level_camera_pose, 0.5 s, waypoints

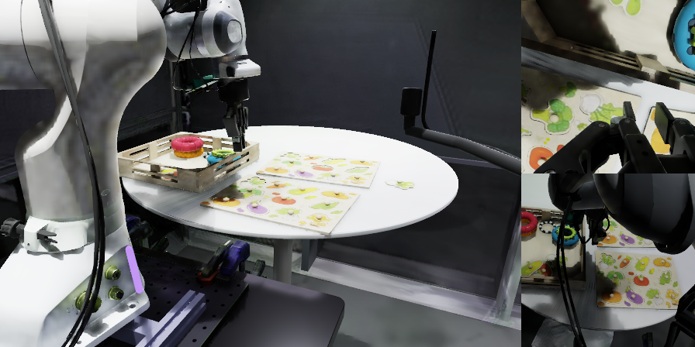R -55 286 1028, 8 100 -3, 22 2 98, 27. Camera 371, 0 33 94, 100 0 0
R486571507508600497522502598027

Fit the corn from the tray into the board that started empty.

R438571511515599496518501598027
